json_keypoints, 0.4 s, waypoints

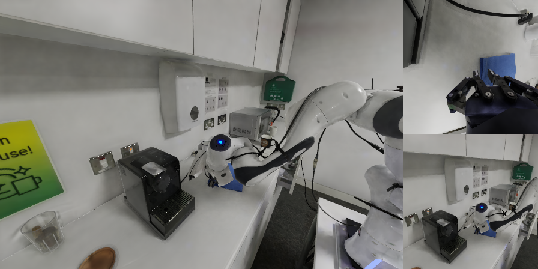R 628 221 62, 33 -37 -87, 27 -84 47, 32. Camera 287 705 545, 61 -71 -36, -76 -65 0
{"arm": {"points": [587.7, 266.0, 165.5, 620.6, 243.2, 49.4, 634.7, 199.4, 73.7]}}

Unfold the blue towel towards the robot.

{"arm": {"points": [620.2, 227.5, 124.1, 654.8, 205.1, 8.5, 670.2, 162.3, 33.0]}}
